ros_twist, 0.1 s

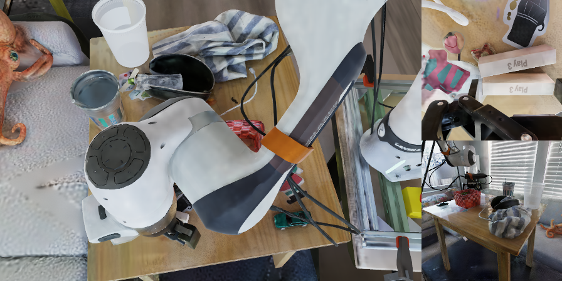R 556 286 12, 0 0 -100, -92 39 0, 88. Camera 452 415 660, 3 -45 -89, -100 -5 -1

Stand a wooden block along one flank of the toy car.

twist: {linear: {x: 0.002, y: 0.003, z: -0.009}, angular: {x: 0.00, y: 0.00, z: 0.00}}
gripper: {position: 0.084}
